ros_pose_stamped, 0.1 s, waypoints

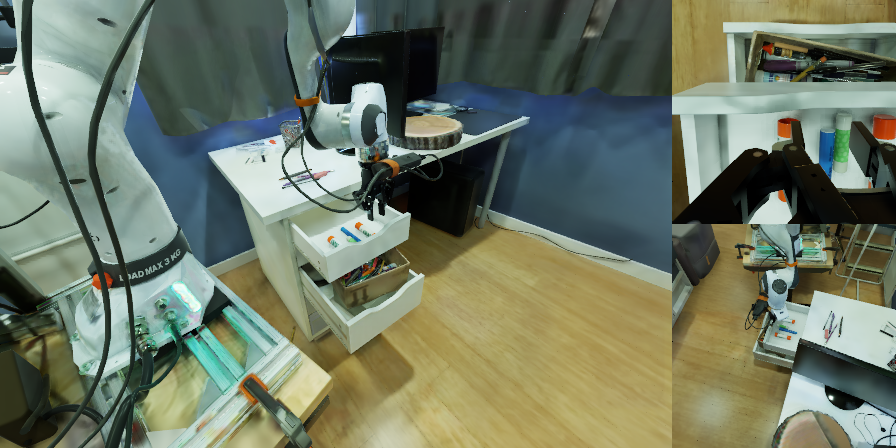R 529 -94 -11, -3 -11 -99, -97 26 0, 40. Camera -40 -475 431, 59 57 -57, 66 -75 -7
pose: {position: {x: 0.5286, y: -0.0941, z: -0.0106}, orientation: {x: 0.609, y: -0.792, z: 0.032, w: 0.045}}
gripper: {position: 0.0395}

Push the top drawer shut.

pose: {position: {x: 0.5068, y: -0.1148, z: -0.0107}, orientation: {x: 0.617, y: -0.787, z: 0.005, w: 0.010}}
gripper: {position: 0.0407}
